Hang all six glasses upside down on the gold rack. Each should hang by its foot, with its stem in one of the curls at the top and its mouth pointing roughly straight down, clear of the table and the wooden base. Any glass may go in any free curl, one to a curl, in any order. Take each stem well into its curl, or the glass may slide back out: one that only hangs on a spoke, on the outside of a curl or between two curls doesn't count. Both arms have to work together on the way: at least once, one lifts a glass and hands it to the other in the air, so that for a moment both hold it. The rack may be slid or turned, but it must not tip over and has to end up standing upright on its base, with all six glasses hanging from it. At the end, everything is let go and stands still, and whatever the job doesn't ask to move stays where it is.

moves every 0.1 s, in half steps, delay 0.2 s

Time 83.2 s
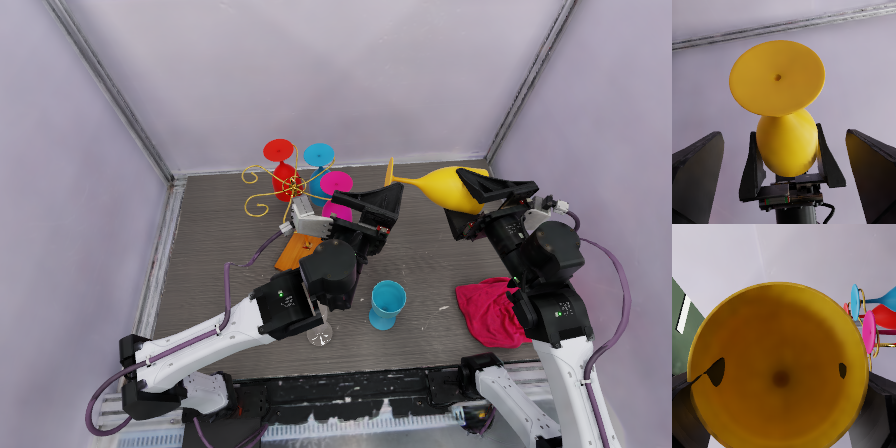C558 R551628348467497594491600500079 L519625341528495596512401491088

R501486499507500502490
R501492499
R501496501
hold
hold
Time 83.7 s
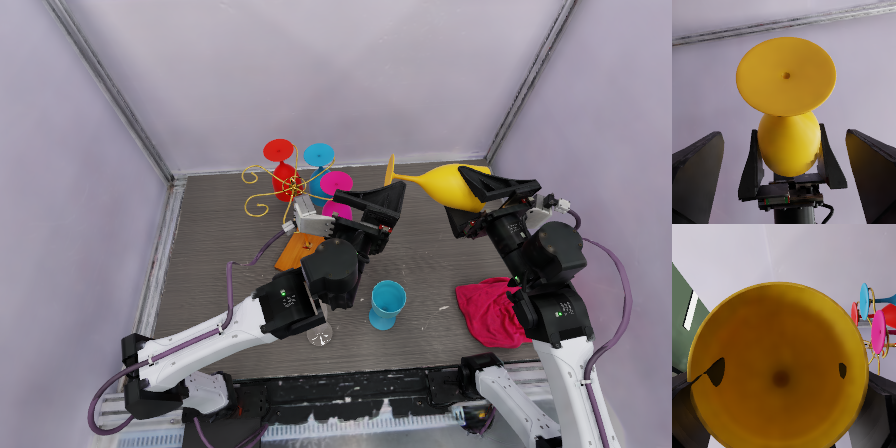C558 R551626348467494594490599503079 L519625341529494596511401491088

R499506501
R499506501
R499506501
R499506501
R500506500
R500506500
R499506501
R499506501 L500502508499500501500
R500506503 L501502518497502503500
R499506501 L498500530
R499506501 L499504537496500504500
R499506501 L502510526496500504500
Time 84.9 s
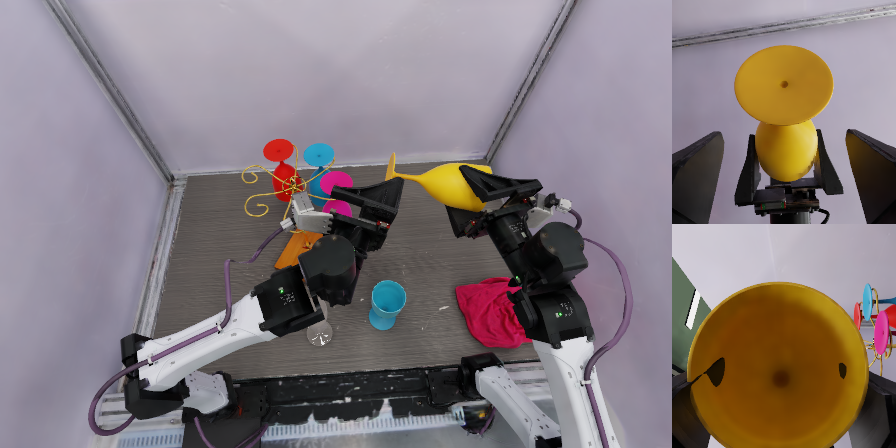C558 R551625348467493594490599504079 L518622345528493596509401490088

R500506503 L507512513497500503500
R500506503 L508516500
R500506500 L507514499
R500504500 L507514499
R500504500 L507514499
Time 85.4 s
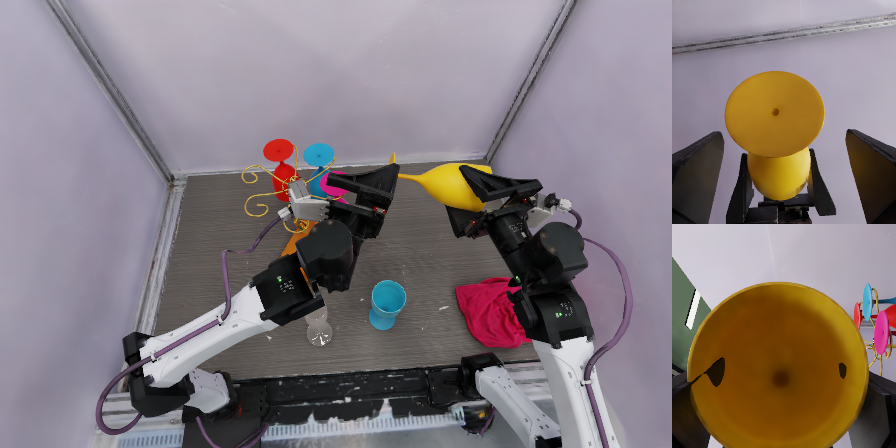C558 R551625348467493594490599504079 L517621347527493596508401491088

R500504503 L513520507497504506500
R499504501 L519524517496506507500
R500504500 L523522533496504507500
L523518544496504507500
L519514540497502506500
L512512533497502506500
L508506517499500501500
L504498507
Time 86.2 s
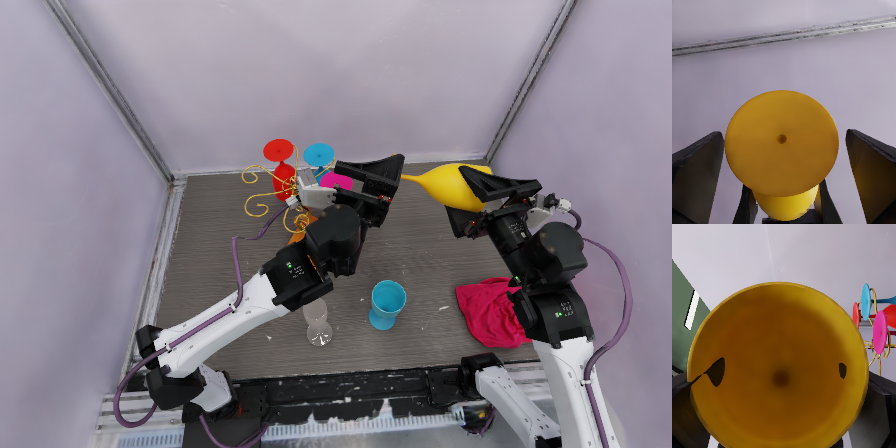C558 R551626348467494594490599503079 L520623355528495596510401492088

hold
hold
L503508500499500501467
L503510500499500501467
L503506500500500500476
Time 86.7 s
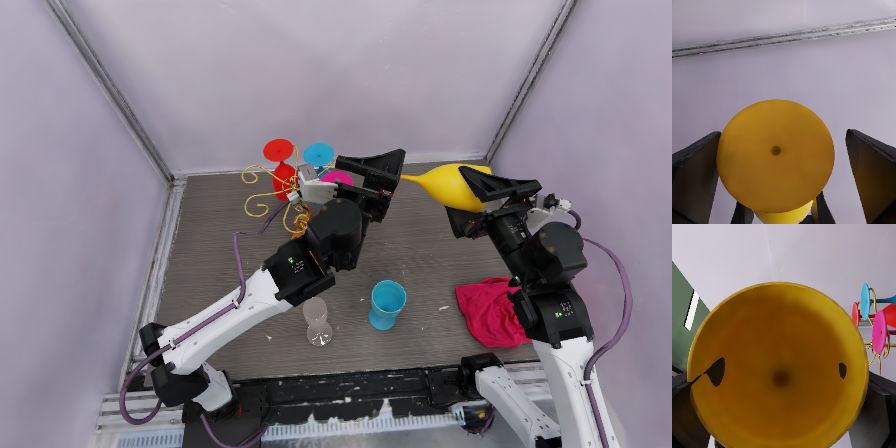C558 R551625348468493594490599503079 L520622356528495596510401492077

L501502501500500500481
L500502500500500500481
L500502500500500500481
L500502500
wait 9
R499502501499500499514
R499502501499500499510
R500500500499500499509
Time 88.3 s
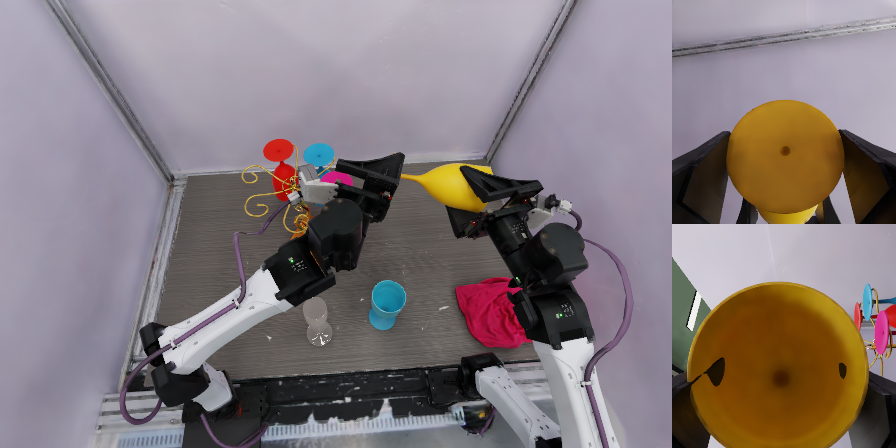C558 R551626348468494594490599504083 L521623356528495596510401492075

R503496500
R503494500
R501492499
R501492499
R503492500
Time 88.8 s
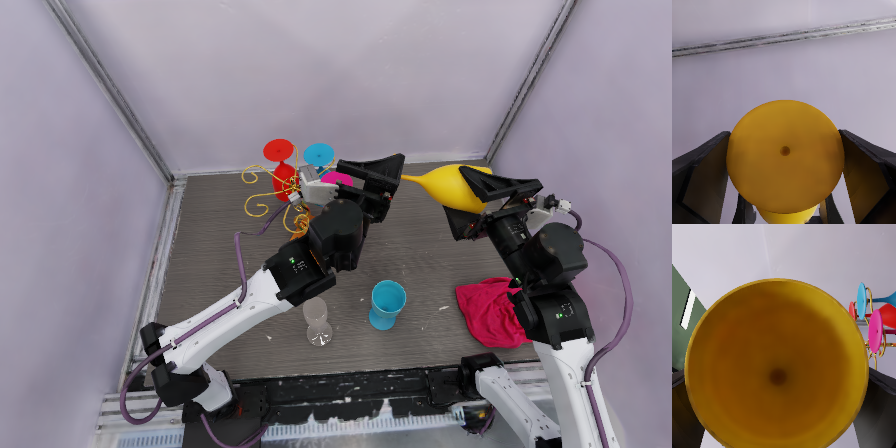C558 R551626348467495594492600503087 L521623356528495596510401492075

R503492500
R502496487500494503500
R501498475500484503500
R517502454500480503500
R533506441498478504500
R547510439499486501500 L501498499501500501490
R548520446497488500500 L501500499501500504490
R536538468496496487500 L493512501504502521490
R531558492492504480500 L486520502508502537490
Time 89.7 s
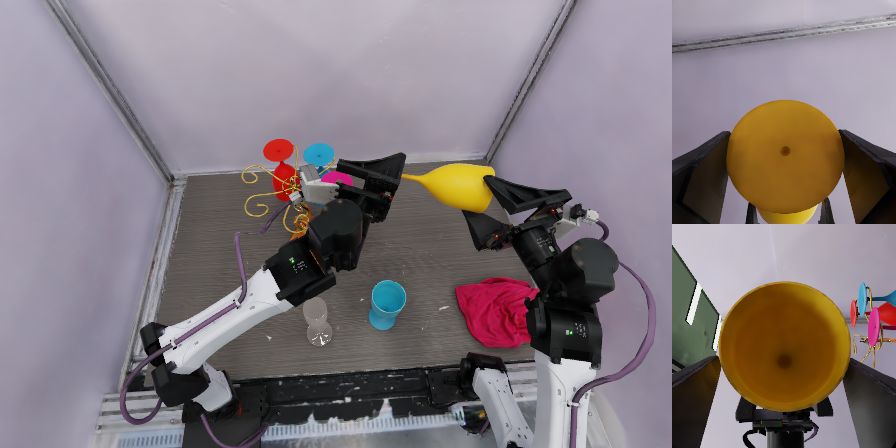C558 R562624339467491594493599507088 L521622356529494595508401491075

R501588499490500457500 L469538502514508561490
R483612500489500436500 L455552502518512580490
R465634495488492420500 L448558489523522591490
R456646489487486411500 L452554479526530591490
R461656485488480406500 L465552467527536587490
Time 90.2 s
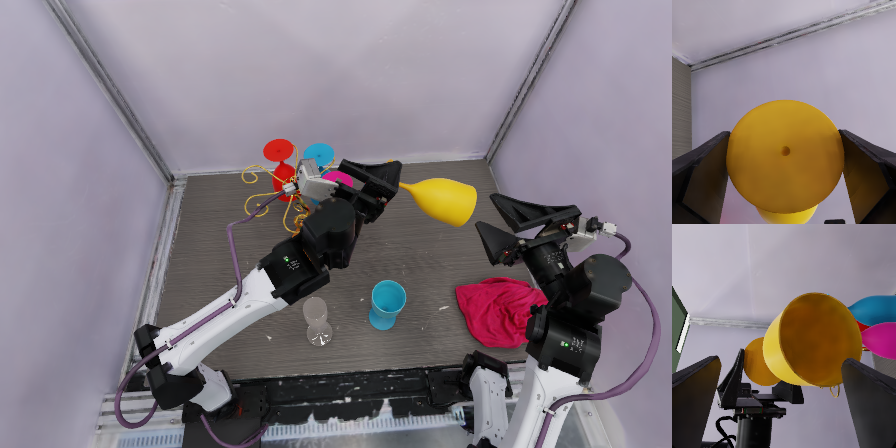C558 R561637335464502593521598506088 L514630358535498594543412482075

R465660484490476402500 L474554461529540583490
R471658481491468401500 L481554460528542576490
R472652477494464401500 L481554460529542571490
R478644474500460404500 L480550461528540564490
R481640474501456405500 L478548460530540560490
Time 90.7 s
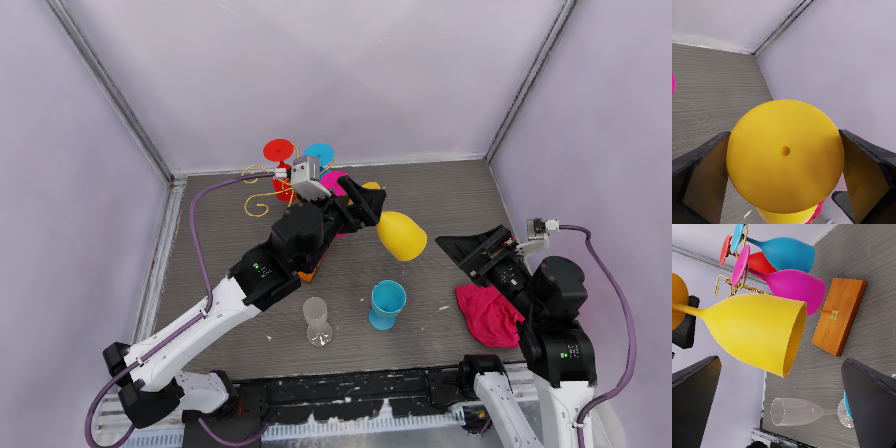C558 R551659329450527582565574516088 L507638353554504584571443458075

R484634471504452408500 L478546463531538556490
R489626471507450411500 L475546465531536553490
R491624473509446414500 L475544468530534549490
R492622472511444415500 L475544471528532547490
R491610473512444422500 L477544473526532542490
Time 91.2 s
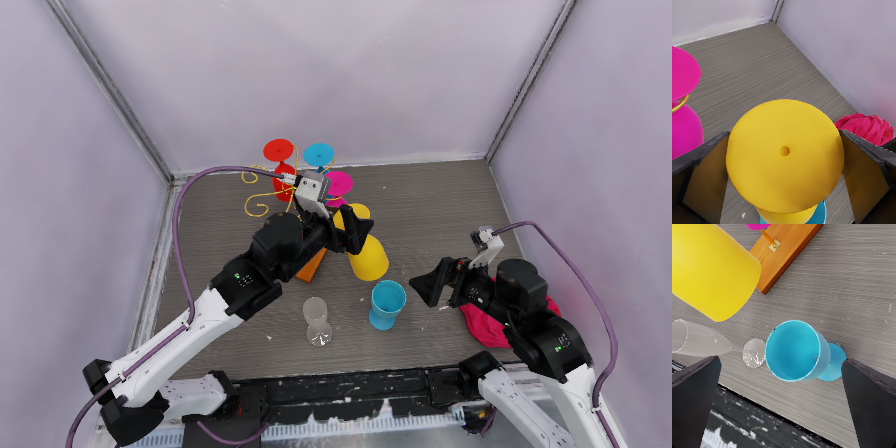C558 R546676323442547567582539543088 L502645348566510574573472438075

R491600473515444428500 L479546475523530539490
R488590484511454442500 L478542488519526532490
R485584493511462454500 L477536499513520526490
R489576503504478469500 L476524515508512514490
R490566507501488480500 L475516523503504509490
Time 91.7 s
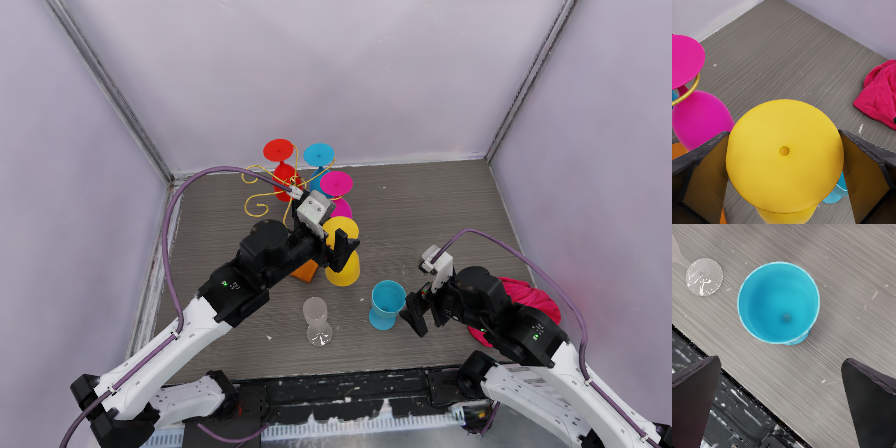C558 R542690318442564550569506572088 L498652347574516565567495426075

R494542511500496489500 L484510515
R494526511503498494500 L494506506
R496516510 L501506499
R497516508 L503506497
R500516506 L501506499
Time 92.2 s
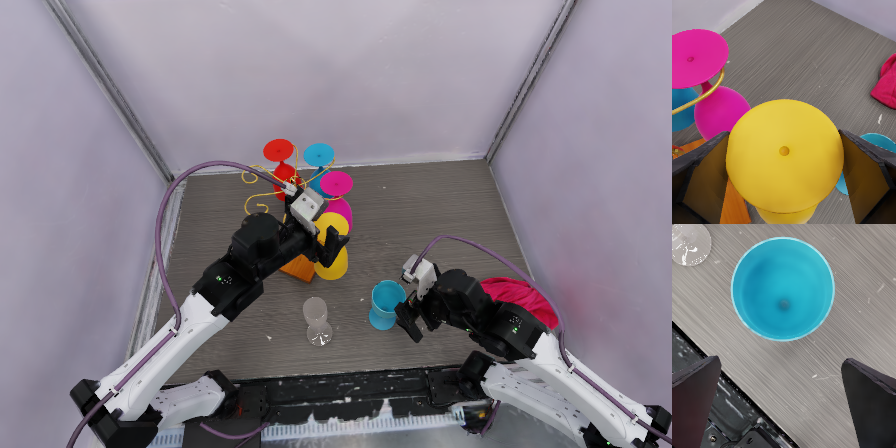C558 R541696318444569547565501576088 L494653350574518565567498425075

R500518506 L501506499
R501514504 L500506500
R500508503 L500506500
L500506503
L501506501
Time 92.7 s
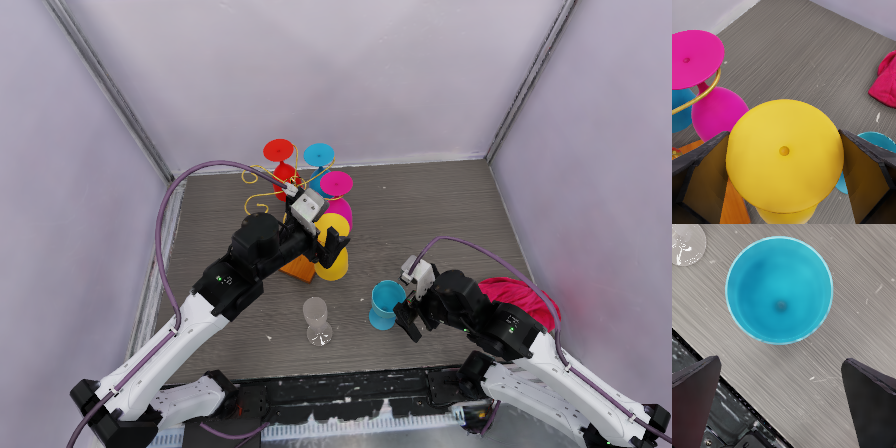C558 R541697319445569547565500576088 L494653350574518564566499425075

L501504501
L501504501
L501504501
L501504501
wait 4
R487504510501500501500 L491482514506498497490
R475508521504500504500 L484462526510494493490
R464522529506502506500 L466462543510488493490
R458530534506502506500 L459458553511484495490
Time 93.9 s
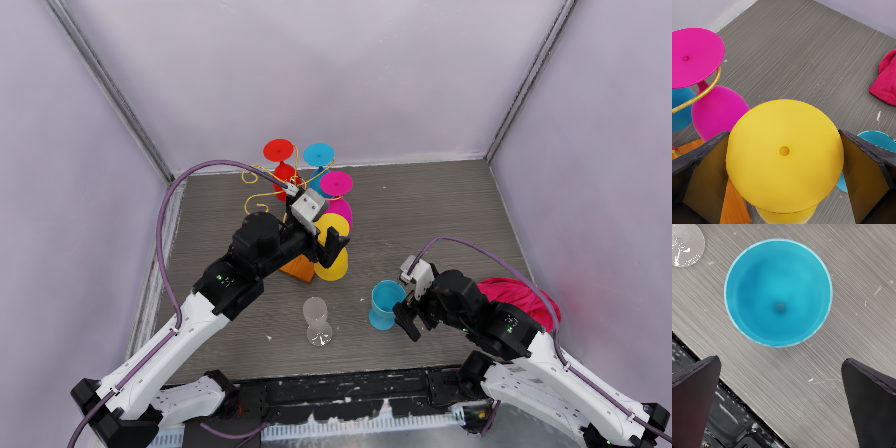C558 R540698320445569547565499576088 L493654351573519565567499425075

R460532533504502507500 L456460561509482497490
R464526534504502507500 L459460567507480499490
R468522533505504509500 L463452566509480497490
R468520530505502509500 L464452561509480497490
R470520529505502509500 L462458541510484496490
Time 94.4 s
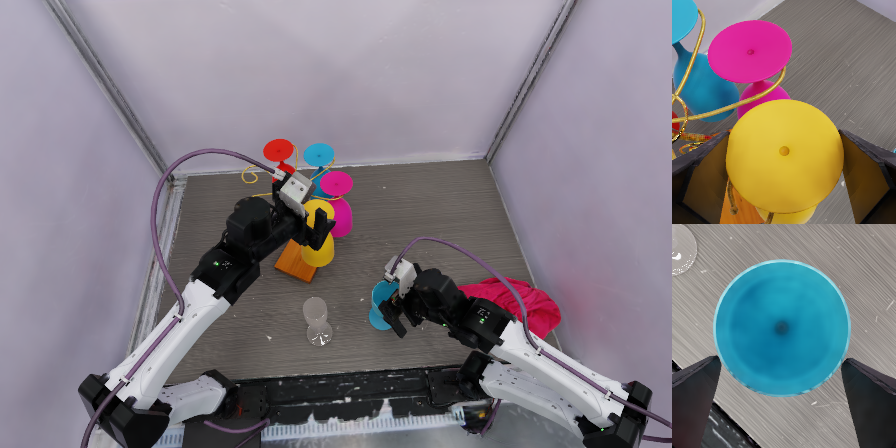C558 R534708324447571546564499577088 L485655363564521574575499434075

R472518529504502507500 L455464526513486493490
R477516525503504506500 L456466509512488492490
R481516518501502504500 L458466499513490490490
R488508511 L465464486513492490490
R496500507 L469460482513494490490
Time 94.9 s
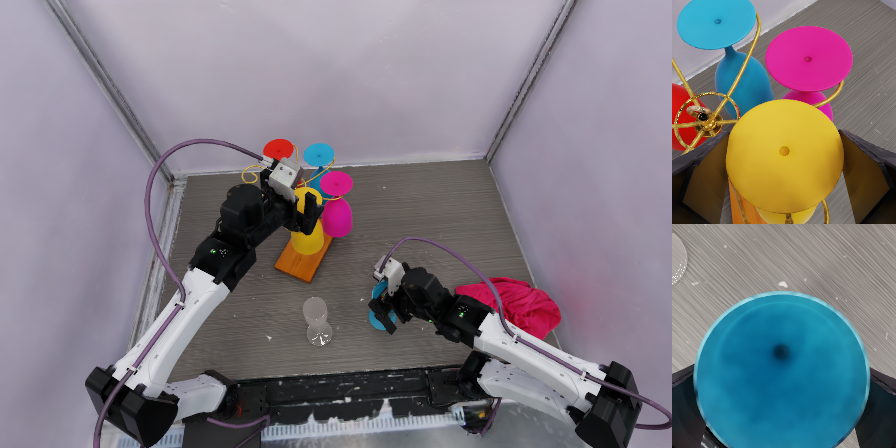C558 R530715327447571546564499577088 L476656369557521579581499442075

R497494506 L481464485510498493490
R497492506 L490472493507498496490
R498492504501502504472 L496478496506500497490
R497492503500502503472 L499480496506500497490
R497492503500502503479 L500480494506500497490
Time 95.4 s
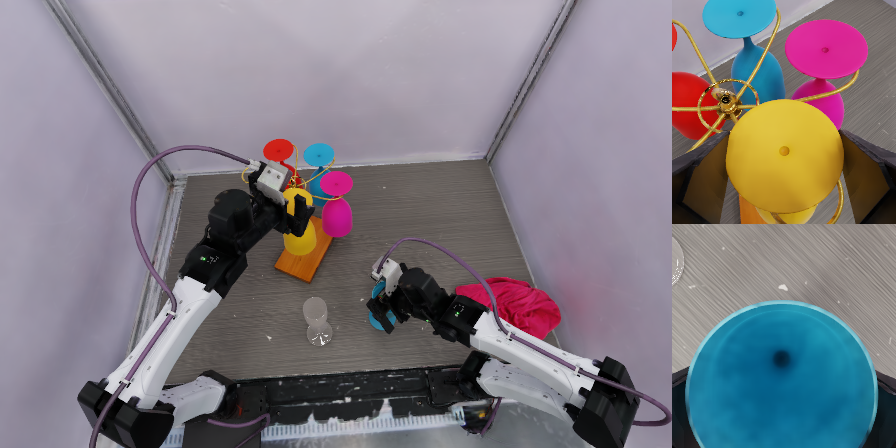C558 R530716328447571546564499577080 L473655367556519581582499443075

R499492501500502503481 L499480496506500497490
R499492501500502503481 L499480496506500497490
R499492501500502503481 L499480496506500497490
R499492501 L499480496506500497490
R499494501 L500480497
R499494501 L493484484503500494490
R499494501 L487490474
R503490500500500500490 L490496463500502494490
R507488496497500497490 L493506457497504497490
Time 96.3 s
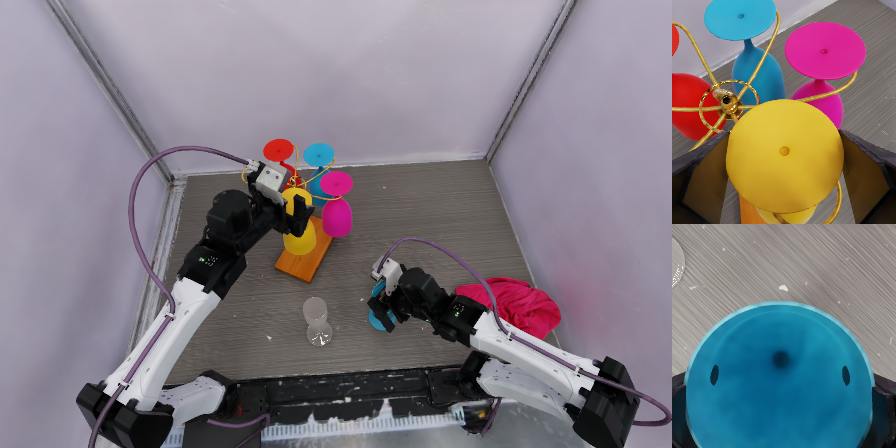C558 R530716328446571546565499576080 L472652365556516581582500443075

R509468495496500496490 L498512460494506497490
R509448495494500494490 L502520462493506498490
R504424496 L508526465492508500490
R504418496497500497490 L515524466492508500490
R504434496497500497490 L510518485493506501490
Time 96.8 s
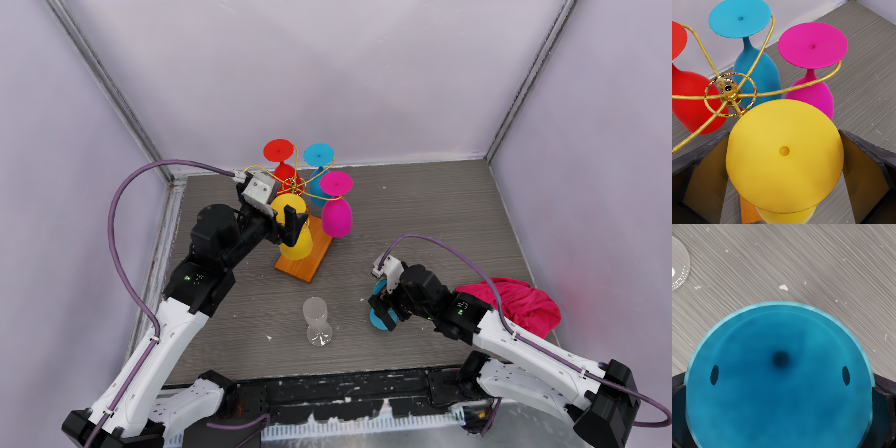C558 R529708328446571546565499576080 L470650359557513581582500442075

R504452496497500497490 L507516499494502503490
R504478496 L501516504494500503490
R503494497496500496490 L504516502493500501490
L514520498492504500490
R501504499 L526522492490508498490
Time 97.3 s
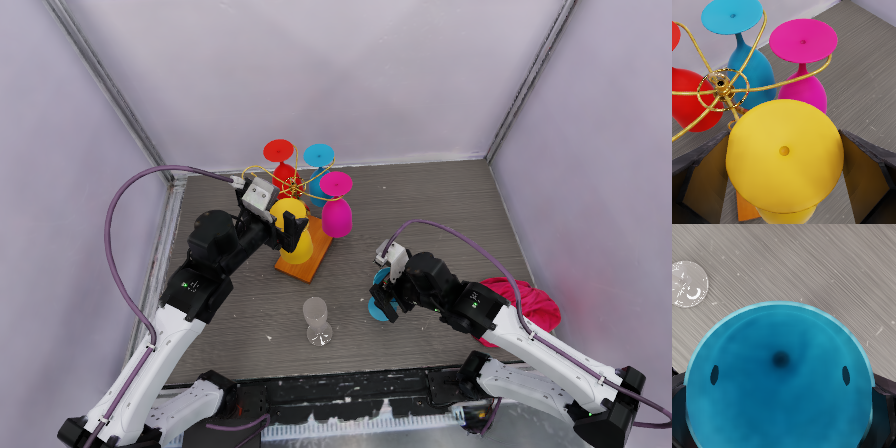C558 R529697328445569547565500576080 L471650357558513580581500441075

R501504499 L533504494496508496490
L537486495500510494490
L537484504502508496490
L534482512503506494490
L529480522503502494490
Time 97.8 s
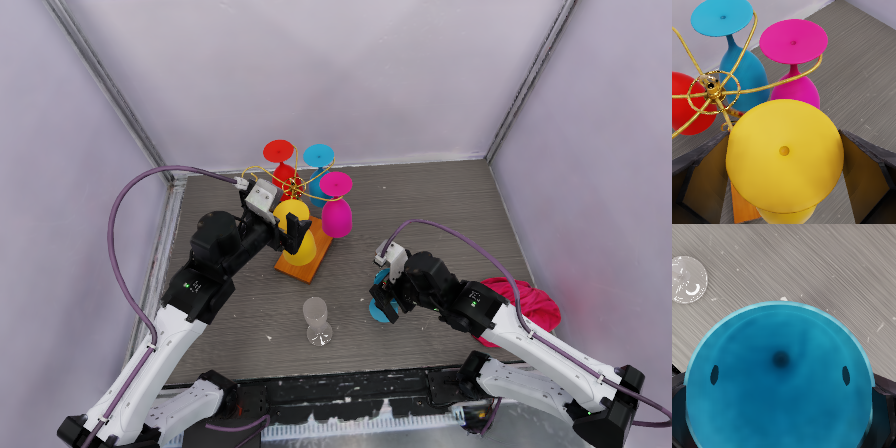C558 R529698328446570546565500576080 L474650356561513578579500439075

L525476526504500493490
L519492529503498494490
L515508530502496496490
L509514521502496496490
L507520513503498494490
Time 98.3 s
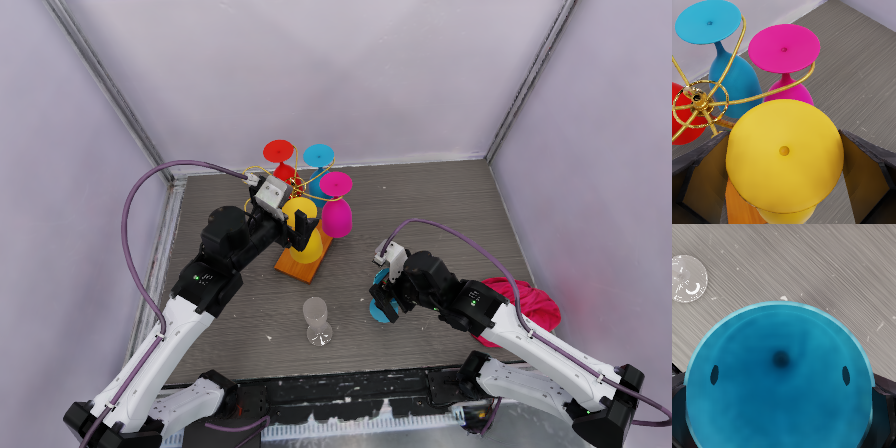C558 R529697328446570546565500576080 L477651359562513577578500438075

L505536509
L504542504
L504538502497500500490
L504534502496502501490
L504520502
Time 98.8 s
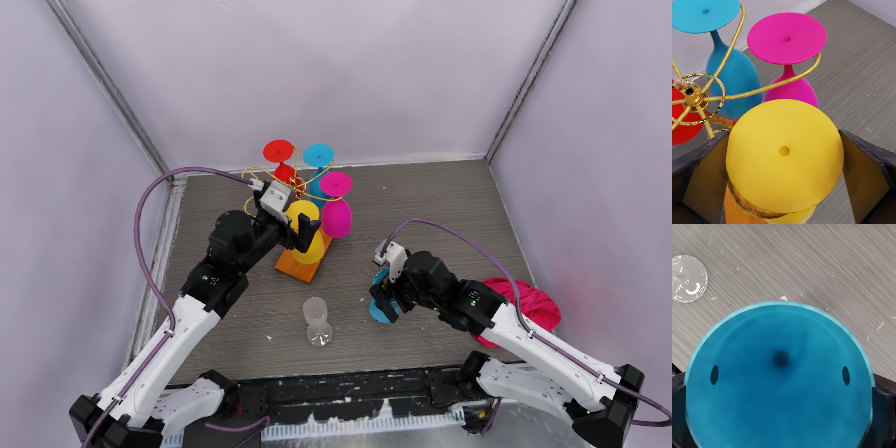C558 R529697328446570546565500576080 L477658360562513578578500438075

L504516502
L503512503
L503508503
L503508503
L503508503
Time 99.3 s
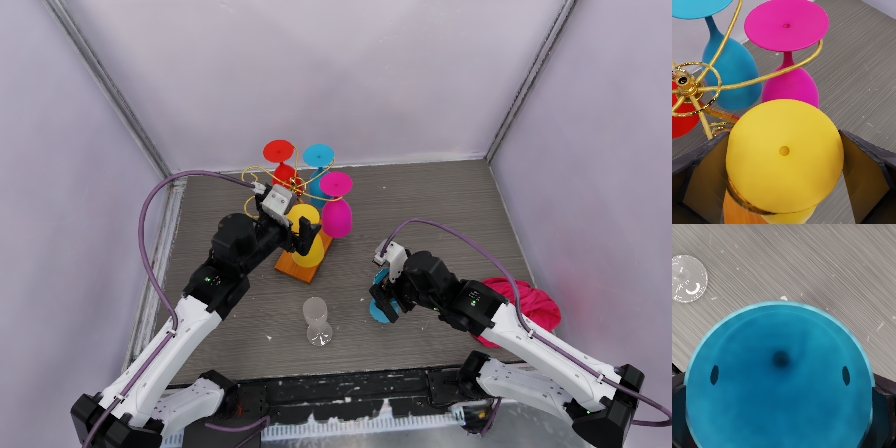C558 R529697328446570546565500576080 L477660360561514578578500438075

L503508503
L503506503
L503502503
L501504501
L501504501
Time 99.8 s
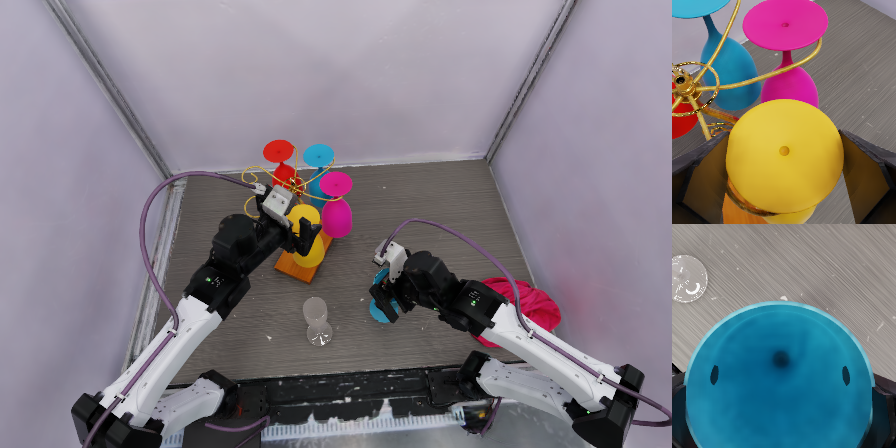C558 R529697328446570546565500576080 L478660360562514577578500438075

L501504501
L501504501
L501504501
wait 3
R496492501509494497490 L500502500499500501514
R493482504516488496490 L500502500499500501514
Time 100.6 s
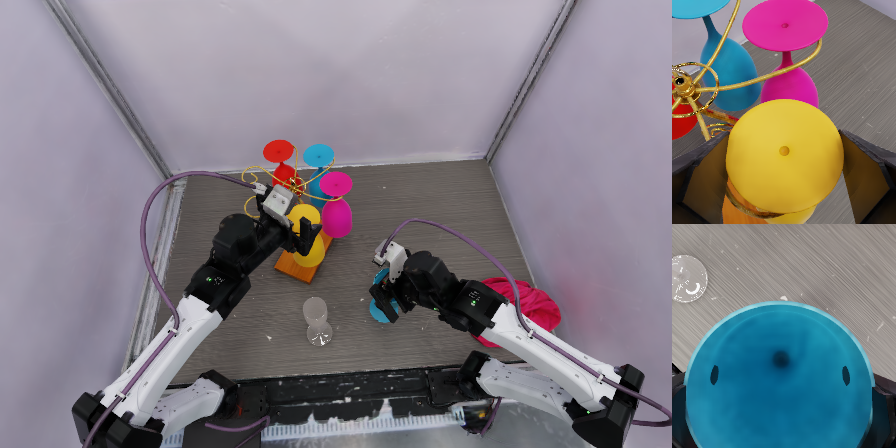C558 R529697328446570546565500576080 L478660360562514577578500437075

R482456501530474494490 L500502500499500501513
R472430502543462493490
R459404495555454494490 L499498499496500501500
R458392490561452495490 L499496496494500503500
R459386486565452496490 L499472493491500503500
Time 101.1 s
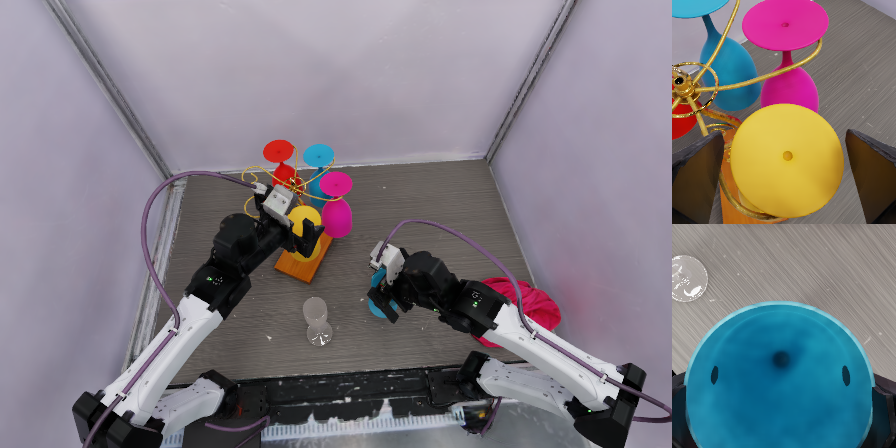C558 R526691328441566547553487584080 L478660360562514577578500437088

R461380485567454497490 L500448492490502501500
R464376482568456499490 L506422480486506488500
R464374479569458500490 L509414466481508477500
R467372474571460502490 L510418438463514458500
R470368471572460503490 L509424420448518442500
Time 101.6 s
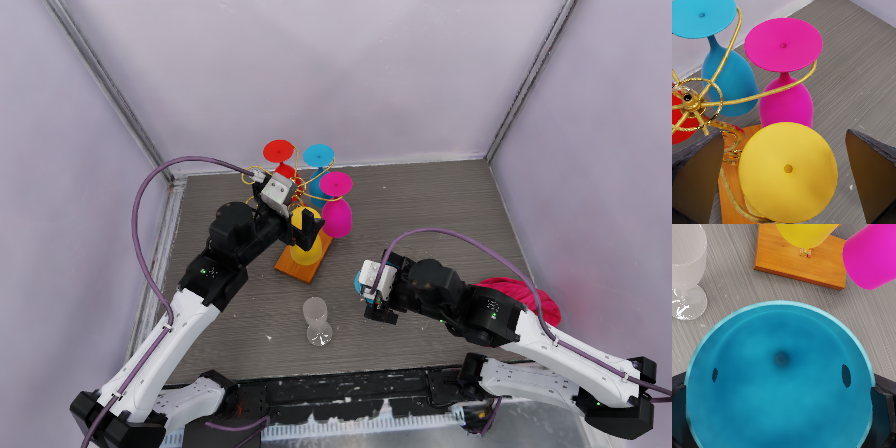C558 R516668323426548546523453585080 L479649359565514575576491436088

R474364467573464505490 L503426401435522432500
R477360464575466509490 L499422385430522429500
R481358457576468510490 L495412373428524427500
R484356454575470512490 L494404365427524429500
R489352450576472513490 L492408367424524432500
